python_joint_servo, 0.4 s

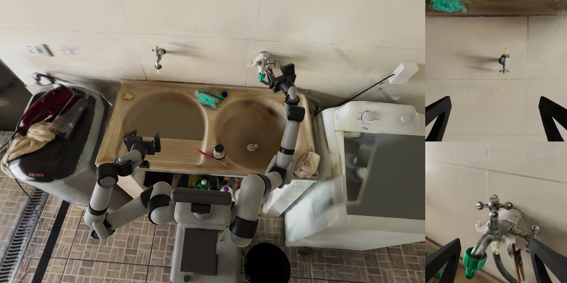R joints -28 23 21 -110 22 47 -40, 640 -276 330, 89 46 -4, 46 -88 7, 68. L joints 37 68 128 -142 5 -67 -66, 279 251 318, 93 -1 -37, 1 100 1, 89. Camera -200 -42 1182, 47 3 -88, 6 -100 0
right.servo_j([-0.493, 0.398, 0.374, -1.919, 0.384, 0.816, -0.691])
right.gripper.move(0.068)
left.servo_j([0.640, 1.180, 2.226, -2.475, 0.080, -1.165, -1.144])
left.gripper.move(0.089)

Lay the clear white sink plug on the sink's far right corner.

right.servo_j([-0.470, 0.442, 0.369, -1.971, 0.392, 0.905, -0.715])
right.gripper.move(0.069)
